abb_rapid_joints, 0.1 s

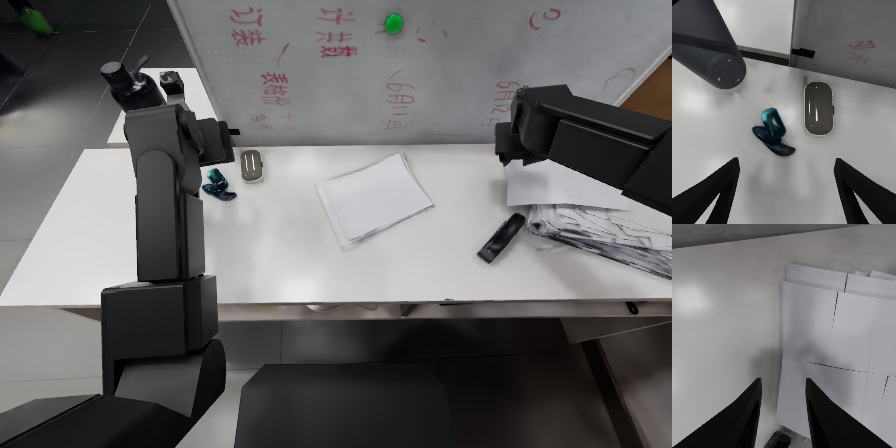R joints -57 37 78 -67 -64 -44 68, 648 -359 75, 16 -30 -94, -20 -94 27, 33. L joints 19 -3 3 98 -2 8 -83, 605 262 147, 55 12 -82, 22 -98 1, 74. Torso joints 80. Base. Camera 219 23 557, 50 0 -87, 0 -100 0
T_ROB_R: MoveAbsJ [-56.6,37.2,77.7,-66.9,-64.3,-44.0,67.6], vmax, fine, tool0;
T_ROB_R: g_MoveTo 33.2;
T_ROB_L: MoveAbsJ [19.1,-2.7,3.4,98.0,-2.5,8.5,-83.0], vmax, fine, tool0;
T_ROB_L: g_MoveTo 74.1;
Set_torso [80.0];
Set_base [0.0,0.0,0.0];

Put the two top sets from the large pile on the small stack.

T_ROB_R: MoveAbsJ [-56.2,37.2,77.5,-66.3,-64.4,-43.8,67.3], vmax, fine, tool0;
T_ROB_R: g_MoveTo 32.8;
T_ROB_L: g_MoveTo 73.9;
